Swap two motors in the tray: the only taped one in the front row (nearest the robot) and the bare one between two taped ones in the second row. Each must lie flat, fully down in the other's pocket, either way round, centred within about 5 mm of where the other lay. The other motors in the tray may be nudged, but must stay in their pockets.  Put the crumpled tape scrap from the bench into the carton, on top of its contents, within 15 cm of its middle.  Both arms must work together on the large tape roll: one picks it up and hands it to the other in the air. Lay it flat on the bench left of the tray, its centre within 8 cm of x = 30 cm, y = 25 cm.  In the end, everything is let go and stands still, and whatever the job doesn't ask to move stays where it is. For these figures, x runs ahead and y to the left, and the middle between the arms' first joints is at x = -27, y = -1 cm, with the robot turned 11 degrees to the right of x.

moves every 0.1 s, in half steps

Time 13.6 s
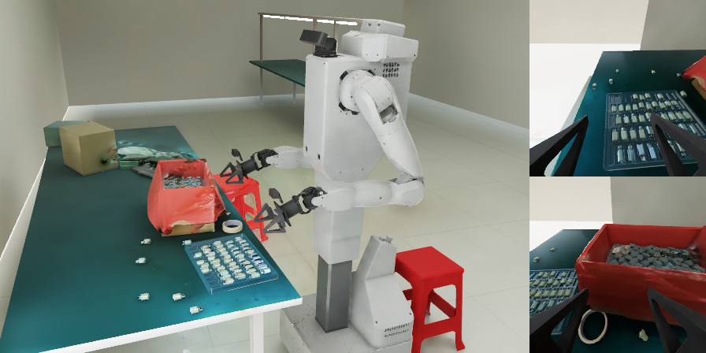C521 R452691746413535465464502593089e602682800 L495693632413537467464500593089e641682694

R508500495502486494460 L496502505502516494460
R516500487504470489460 L491502512504532489460
R526498482513448483460 L489504511502552477460
R530498484520434480470 L484502509498566471470
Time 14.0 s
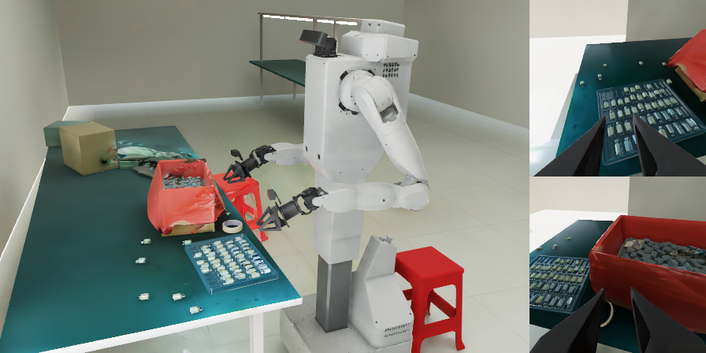C521 R456692743425543450446503584034e596681810 L494695635412546487485499599034e643682681

R540498474526420478486e365468680 L481506521496582464486e488472249
R547496471531408475500e324450698 L482510525494596459500e466448207
R556498470539394476500e280424714 L481514527488612453500e439420166
R565500469548380475500e234396720 L483516528482626446500e403388136
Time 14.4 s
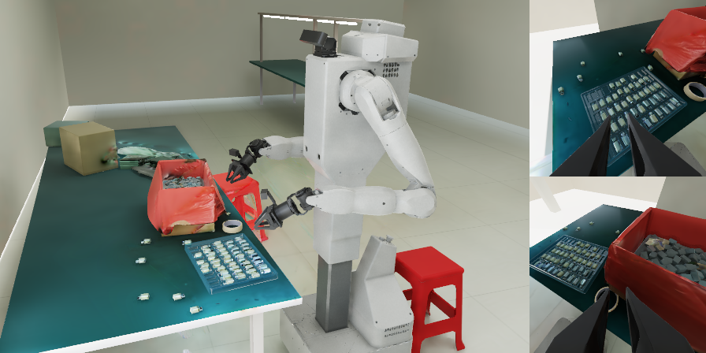C521 R460691739445552435424501565024e582678828 L491697640417554511514500599024e641680658

R577504467559366475500e193368715 L484518524471640440500e367360120
R583508474569354477500e154342700 L488520519463652435500e327336117
R585510479577340482500e127324675 L494526511451664432500e294322135
R589514487586330488500e111314639 L501532496440674432500e265318162
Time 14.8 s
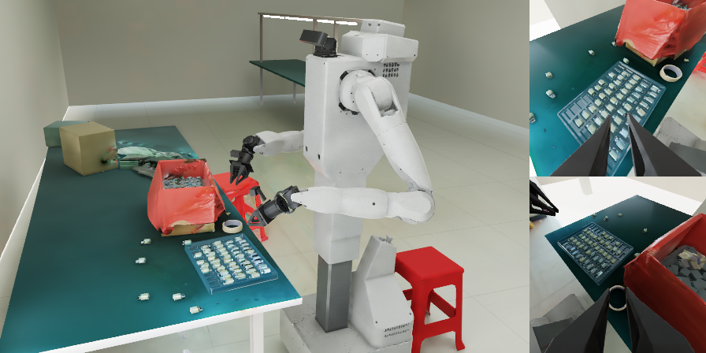C521 R466690729470559426407499537024e563673840 L486697650430562536547501588024e632675635

R584522498595320498500e107316599 L509538478432672436500e264326203
R571524521588340499500e154328578 L519542462429664439500e272334244
R567532532595330508500e160340538 L525550452424666441500e270346278
R554534548589350508500e205352527 L530552439423658445500e281356310
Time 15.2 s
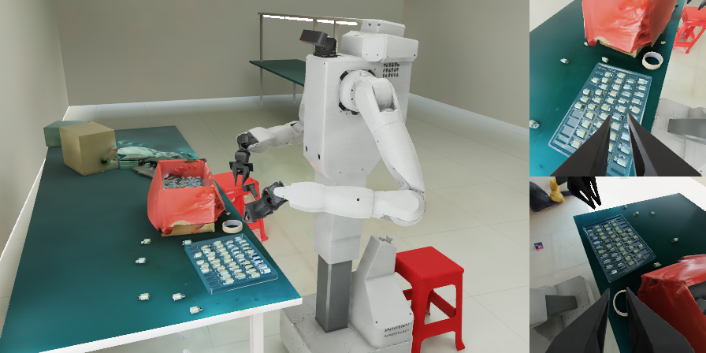C521 R472690722491566426400496508024e543667846 L482698656445568549570505571024e620670620

R546538554589348514500e225368502 L527562433412670449500e271366338
R537540561587356518500e250380488 L530556421417652453500e297376359
R529544558590344528500e252392459 L526564420409666459500e286384382
R523550552588332538500e257402431 L522572421401678469500e282392404
